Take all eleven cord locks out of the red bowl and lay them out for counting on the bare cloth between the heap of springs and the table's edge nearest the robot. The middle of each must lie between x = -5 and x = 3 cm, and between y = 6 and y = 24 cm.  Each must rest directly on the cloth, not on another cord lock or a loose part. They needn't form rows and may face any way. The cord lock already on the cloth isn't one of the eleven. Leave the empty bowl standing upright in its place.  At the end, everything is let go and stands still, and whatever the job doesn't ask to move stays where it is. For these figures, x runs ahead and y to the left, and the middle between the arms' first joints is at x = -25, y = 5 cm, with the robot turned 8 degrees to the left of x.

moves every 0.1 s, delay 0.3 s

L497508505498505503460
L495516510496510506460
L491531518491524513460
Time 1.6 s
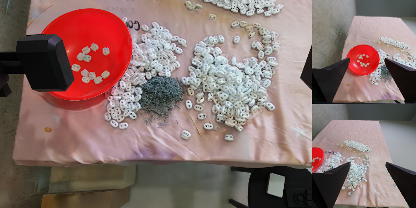C574 R560575294500563577600500500087 L446573295502563578600500497079

L489541524487535519479
L487544525484544525500
L488543524482547527500
L487542522482548527500
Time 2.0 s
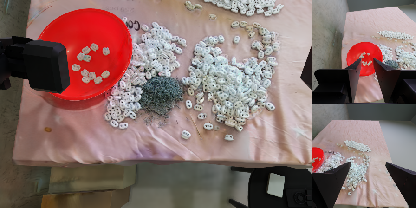C574 R560575294500563577600500500087 L442583301514572568594513468029

L488541521482549527500
L487543520482548527500
L486545520482548527500
L488550517483544525500
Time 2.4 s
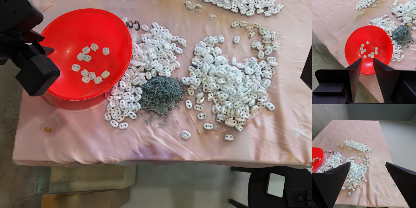C574 R560575294500563577600500500087 L437603311518593531536523410027

L490552514485541523500
L495546508490526515500
L497538504495513508500
L499525502499503502500
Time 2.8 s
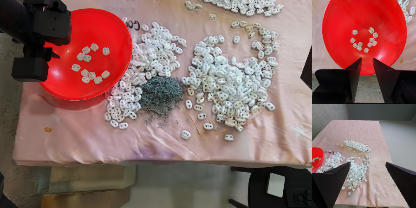C574 R560575294500563577600500500087 L433621317499600505479505402027

L499517501
L499507501
L500502500
hold
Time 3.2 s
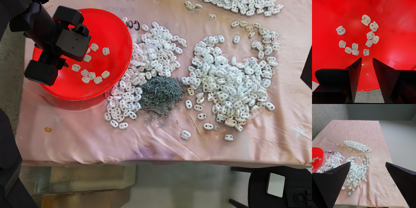C574 R560575294500563577600500500087 L432632317493600501468499405027

hold
L500505501
L500509502499499500500
L500515501
L501517501499498500500
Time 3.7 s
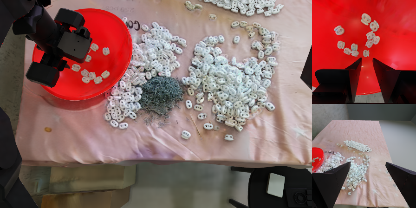C574 R560575294500563577600500500087 L432634318493600501468499405027

L501514500
L500511500
L499508500
L500506501
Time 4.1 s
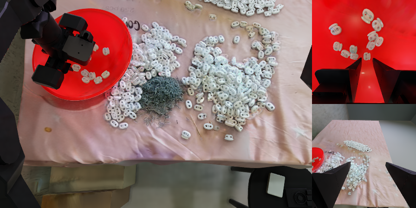C574 R560575294500563577600500500087 L432639318493600500470498405027

L500504500
L500502500
hold
hold
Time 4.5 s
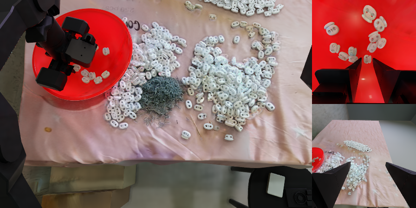C574 R560575294500563577600500500086 L432642318493600500470498405027

L500501500500501500481
L499500500500500500481
L500501500500500500492
L500500500500500500494
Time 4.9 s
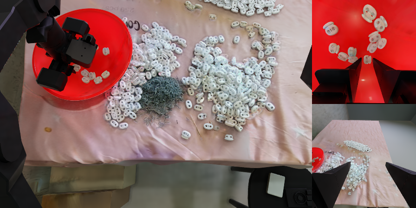C574 R560575294500563577600500500086 L432642318493600500470498405016

L500501499500500500494
L500500500500500500494
L500492500
L500484500
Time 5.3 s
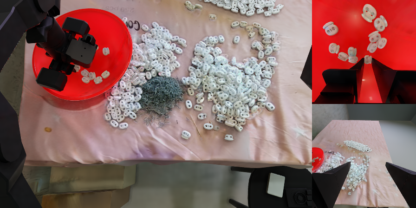C574 R560574294500563577600500500086 L432642318493600500470498405015

L500481500
L501481500
L500489500
L500496500
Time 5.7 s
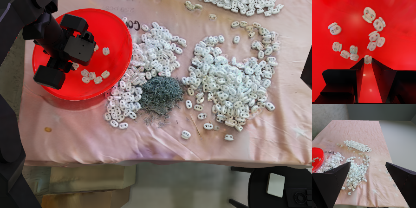C574 R560574294500563577600500500086 L432637318493600499470497405015

hold
hold
L504491497
L508484493
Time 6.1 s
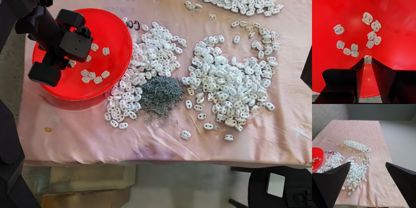C574 R560574294500563577600500500086 L432634318493600500470498405015

L523475481500498500490
L535471472500496500490
L546471464500493499490
L549471460501490498490
L552480457501488498490
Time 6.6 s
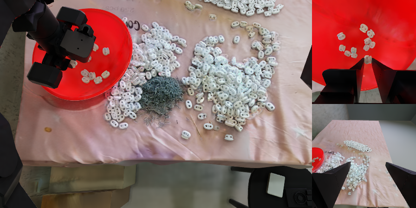C574 R560574294500563577600500500086 L440626312493600499472497404015

L554487456500487498490
L554502455500487498490
L554512456501486497490
L553520456501486498490
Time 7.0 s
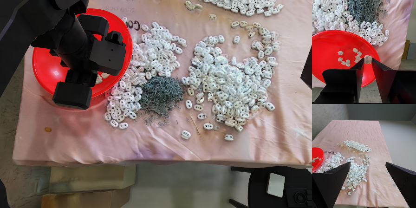C574 R560574294500563577600500500086 L463617293494600499490498401015

L553522457501487498490
L551525458500489498490
L550527459500490498490
L543527465501492498490
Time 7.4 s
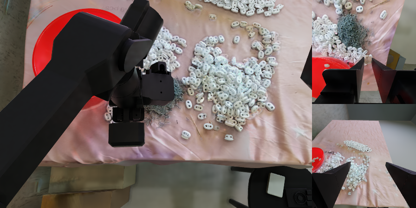C574 R560574294500563577600500500086 L482623278496600499506500400015

L536528471501495499490
L523528482
L513527489
L505520496
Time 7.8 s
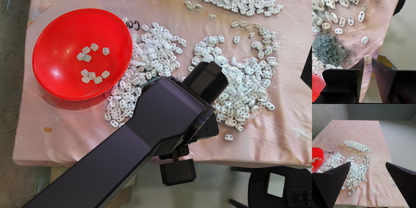C574 R560574294500563577600500500086 L500634264498600500517501401015

L502514498
L500506499
L499502500
hold
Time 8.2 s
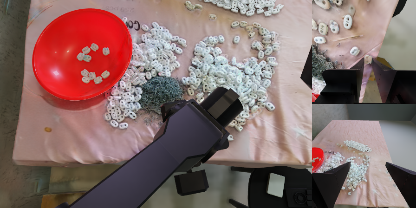C574 R560574294500563577600500500086 L503642261498600500517501401015

hold
L500500499499500500514
L500499499499500500513
L499490501500500500511
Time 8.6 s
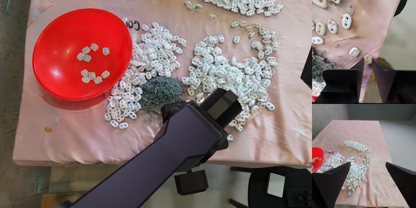C574 R560574294500563577600500500086 L503643261498600500517501401015

L499482501
L489470513500496499500
L478464524499493499500
L466463536498490498500
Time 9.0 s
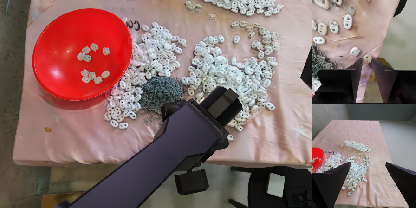C574 R560574294500563577600500500086 L503640261498600500518500402026

L460467540498488498500
L457471545497484497500
L457473545497483497500
L456476545497483497500
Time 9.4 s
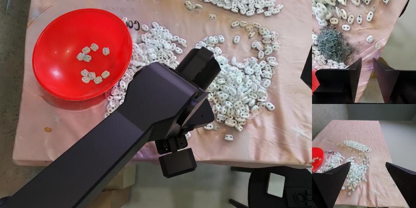C574 R560574294500563577600500500086 L490626274500600497530498405026

L455478546497483497500
L455491547497484497500
L455502547497485497500
L463521539498488498500
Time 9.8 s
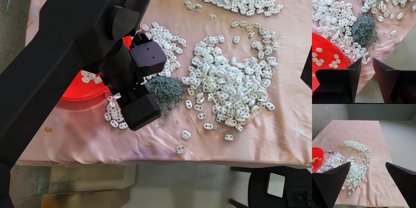C574 R560574294500563577600500500086 L470616295506600493555491417026

L471534530498491498500
L482536520499496499500
L487532515
L494522507
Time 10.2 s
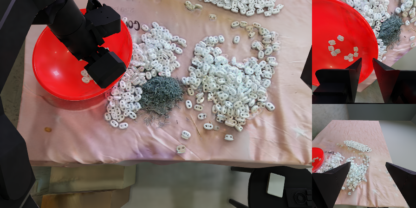C574 R560574294500563577600500500086 L457623308509599491566487426026

L498516503
L500507501
L500502500
hold
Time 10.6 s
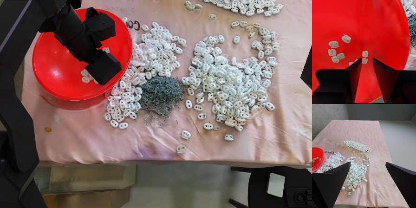C574 R560574294500563577600500500086 L454633311510599491567487427026

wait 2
L501506501
L501513501500501500500
L501516500
L501515500
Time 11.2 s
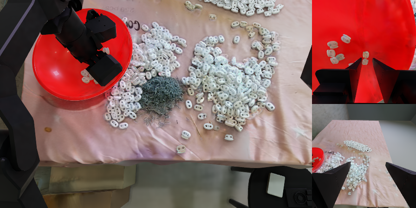C574 R560574294500563577600500500086 L454635312510599491567487427026

L500512500
L500509500
L500504500
hold
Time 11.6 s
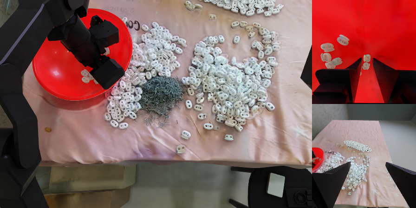C574 R560574294500563577600500500086 L454640312510599491567487427026

hold
hold
hold
hold
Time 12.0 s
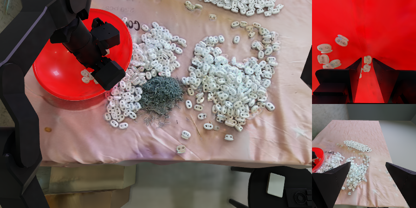C574 R560574294500563577600500500086 L454641312510599491567487427026

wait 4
L500501500500500500482
L500500500500501500482
L500500499500500500492
L500500500500500500494
L500500500500500500494
L500500500500500500494
L500492500
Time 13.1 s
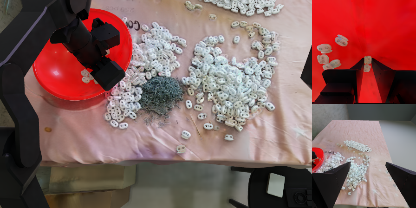C574 R560574294500563577600500500086 L454641312510599491566487426015

L500485500
L500480501
L500480500
L500489500
L500496500
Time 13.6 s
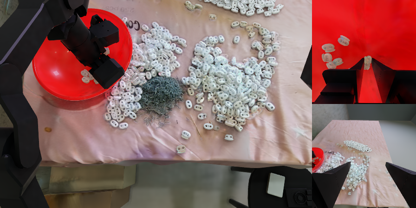C574 R560574294500563577600500500086 L454636312510599491566487426015

hold
hold
hold
hold
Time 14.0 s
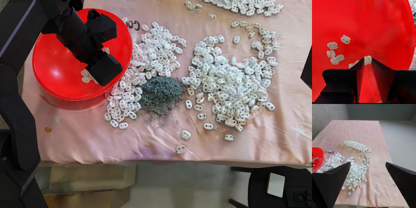C574 R560574294500563577600500500086 L454634312510599491566487426015

L502491499
L504483497
L512468491501503501490
L519460482501507501490
L530461472503511501490
L538468464503514501490
L544490459504517502490
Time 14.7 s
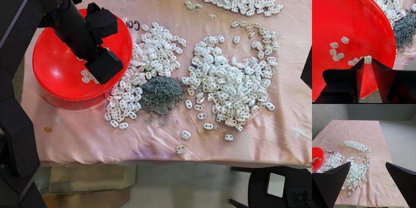C574 R560574294500563577600500500086 L458623308509599492563488423015

L546508457504518502490
L545522457504518503490
L545526459504517502490
L542530460503515502490
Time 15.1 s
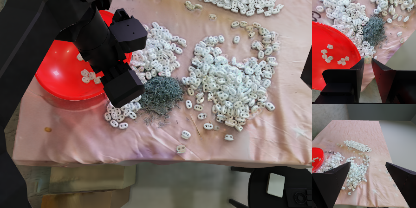C574 R560574294500563577600500500086 L475617293505600495545493411015

L540531462503514502490
L533531469503510501490
L526531476502507501490
L516528486501503500490
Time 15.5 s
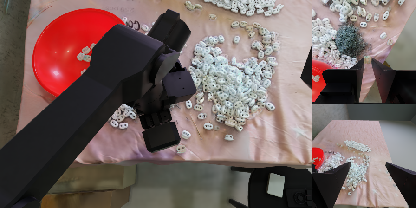C574 R560574294500563577600500500086 L492628276501600498524498403015

L508526492
L502519497
L501513499
L500506500
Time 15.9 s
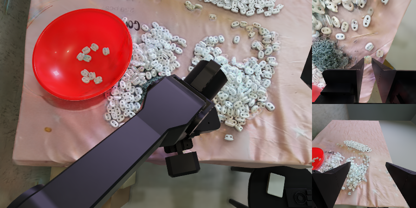C574 R560574294500563577600500500086 L500639269501600501518501402015

hold
hold
hold
L500499500500500501516
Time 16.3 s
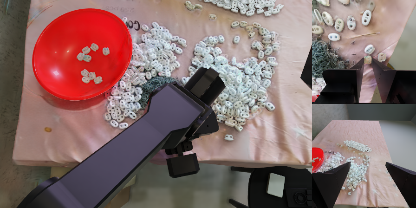C574 R560574294500563577600500500086 L500643269501600501518501402015

L500499500500500500516
L499491500500500500514
L499483501
L489470509499490501500
L478463516497480501500
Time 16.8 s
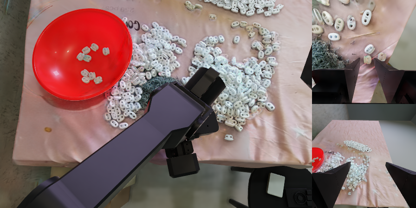C574 R560574294500563577600500500086 L500642269501600501518501402028

L466462526496465500500
L458464531495455501500
L455469534494448501500
L455472533493446501500
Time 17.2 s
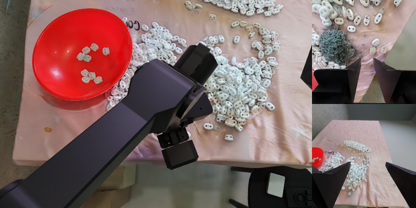C574 R560574294500563577600500500086 L490627277500600497550497414029

L455476534493445501500
L455480534493445501500
L453495535493448502500
L453509536493450501500
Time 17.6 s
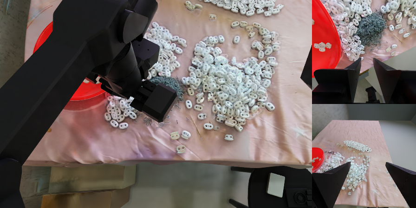C574 R560574294500563577600500500086 L474618289502599489593494463029

L462525530495460501500
L470533524496470501500
L481533515497485501500
L486529511499495500500
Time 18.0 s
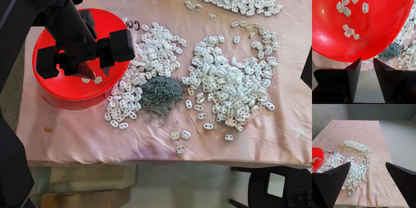C574 R560574294500563577600500500086 L454622304509598484594497535029

L493521505
L497515502
L500507500
hold
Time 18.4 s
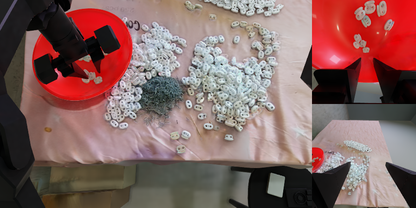C574 R560574294500563577600500500086 L449632307511598483591497542029

hold
hold
hold
L501506501500498500500
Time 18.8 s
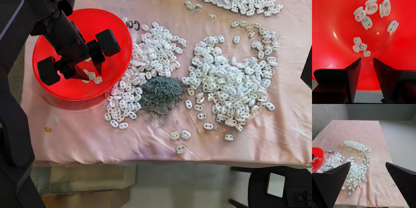C574 R560574294500563577600500500086 L449635307511598483590498543029

L501512501500497500500
L500516500
L500516500500498500500
L500512500
L500509500
L500504500
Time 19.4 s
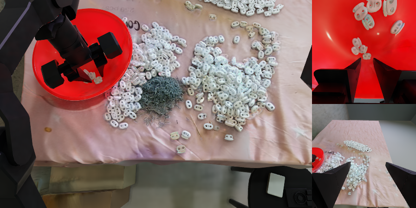C574 R560574294500563577600500500086 L450639307511598484589498545029

L501502500
hold
hold
hold
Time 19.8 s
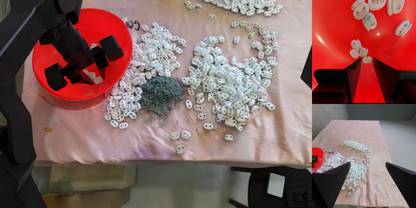C574 R560574294500563577600500500086 L450641307511598484589498546029

L500500500500500500479
L499501499500500500479
L500500500500500500489
L500500500500500500491
L500500500500500500491
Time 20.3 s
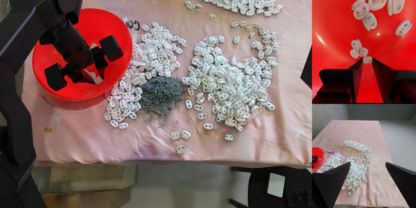C574 R560574294500563577600500500086 L449641307511598484589498546018

L500500500500500500491
L500492499
L500484500
L500481500
L500481500
L500489500
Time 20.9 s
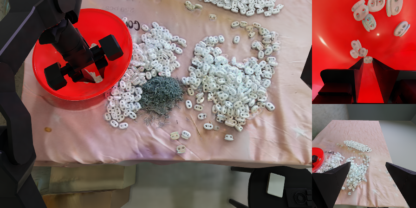C574 R560574294500563577600500500086 L450638308511598484589498546018

L500495501
hold
hold
hold
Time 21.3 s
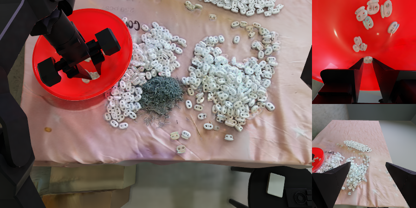C574 R560574294500563577600500500086 L450634307511598484589498546018

hold
L502491498
L504481496
L512467488501511499490
L520457479502523500490
L532462467503538500490
